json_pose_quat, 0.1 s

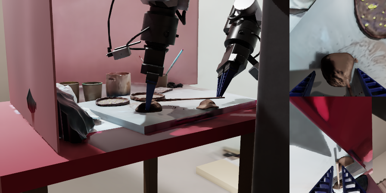R 185 -46 48, -14 55 -83, -80 43 42, 17. L 266 150 37, 14 15 -98, 74 -67 0, 81. Camera -396 696 215, 76 -62 -18, -63 -78 0
{"right": {"position": [0.185, -0.046, 0.048], "rotation": [0.072, -0.451, 0.842, 0.286], "gripper": 0.017}, "left": {"position": [0.266, 0.150, 0.037], "rotation": [0.043, -0.910, -0.401, -0.093], "gripper": 0.081}}

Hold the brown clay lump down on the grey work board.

{"right": {"position": [0.185, -0.044, 0.045]}, "left": {"position": [0.266, 0.148, 0.034], "rotation": [0.042, -0.910, -0.401, -0.093], "gripper": 0.080}}
